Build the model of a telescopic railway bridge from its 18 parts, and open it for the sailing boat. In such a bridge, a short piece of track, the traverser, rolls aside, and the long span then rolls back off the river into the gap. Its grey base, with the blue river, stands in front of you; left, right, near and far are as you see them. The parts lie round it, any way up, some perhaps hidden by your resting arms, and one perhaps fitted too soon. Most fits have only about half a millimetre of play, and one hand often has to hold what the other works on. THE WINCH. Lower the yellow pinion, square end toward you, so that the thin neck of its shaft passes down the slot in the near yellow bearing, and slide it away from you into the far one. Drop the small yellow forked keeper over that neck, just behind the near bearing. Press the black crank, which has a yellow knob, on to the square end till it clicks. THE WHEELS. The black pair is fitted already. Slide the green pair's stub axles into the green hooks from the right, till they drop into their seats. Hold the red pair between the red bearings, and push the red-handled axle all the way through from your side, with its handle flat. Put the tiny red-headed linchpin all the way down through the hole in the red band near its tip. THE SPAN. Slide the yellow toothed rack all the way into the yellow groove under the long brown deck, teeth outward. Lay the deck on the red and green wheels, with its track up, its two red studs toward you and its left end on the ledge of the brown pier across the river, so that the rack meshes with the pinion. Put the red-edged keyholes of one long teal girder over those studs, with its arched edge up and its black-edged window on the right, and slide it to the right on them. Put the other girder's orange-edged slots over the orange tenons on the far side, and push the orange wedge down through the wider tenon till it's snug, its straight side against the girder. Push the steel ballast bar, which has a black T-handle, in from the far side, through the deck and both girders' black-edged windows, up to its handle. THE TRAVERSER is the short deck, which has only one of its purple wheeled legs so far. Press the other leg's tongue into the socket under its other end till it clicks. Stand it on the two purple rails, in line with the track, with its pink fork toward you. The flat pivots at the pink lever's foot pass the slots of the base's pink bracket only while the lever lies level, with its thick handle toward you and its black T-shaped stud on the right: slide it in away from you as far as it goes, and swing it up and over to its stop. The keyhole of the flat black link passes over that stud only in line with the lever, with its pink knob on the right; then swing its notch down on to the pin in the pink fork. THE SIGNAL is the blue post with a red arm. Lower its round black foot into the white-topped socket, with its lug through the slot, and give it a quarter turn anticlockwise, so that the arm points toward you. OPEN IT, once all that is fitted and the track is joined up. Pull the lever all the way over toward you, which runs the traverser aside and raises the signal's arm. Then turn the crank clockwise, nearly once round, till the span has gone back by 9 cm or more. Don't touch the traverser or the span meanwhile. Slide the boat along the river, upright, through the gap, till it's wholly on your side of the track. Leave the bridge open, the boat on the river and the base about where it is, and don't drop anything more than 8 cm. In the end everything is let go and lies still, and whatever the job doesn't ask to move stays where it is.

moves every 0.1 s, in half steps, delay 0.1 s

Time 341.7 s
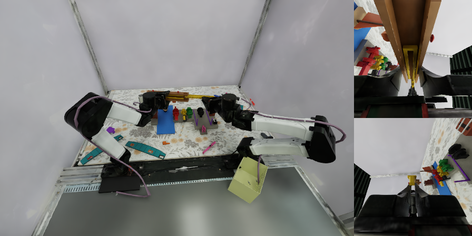C543 R539620419474513596507599488010 L489627435526511596494401513048

R498510496
R497512497
R497510497
R497508497
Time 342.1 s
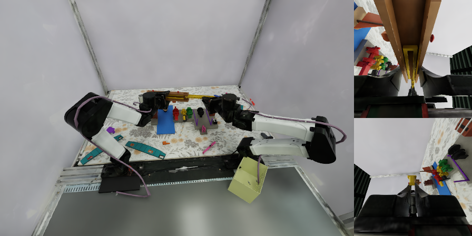C543 R539620418474514596507599488010 L489627435526511596494401513048

R497508497
R497508497
R497508497
R497506497
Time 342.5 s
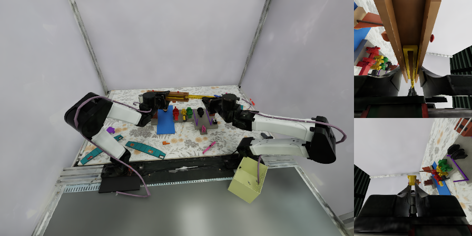C543 R539621418474515596508599487010 L489627435526511596494401513048

R496502499
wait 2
R496500499
R496500499
hold
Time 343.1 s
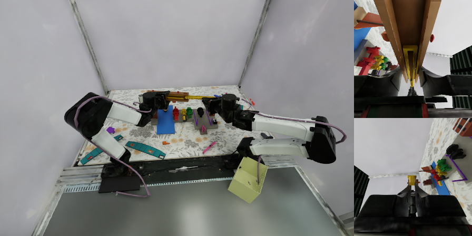C543 R539621418474515595508599487010 L489627435526511596494401513048

hold
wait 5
R499500502
R499502504502500504491
R498506506
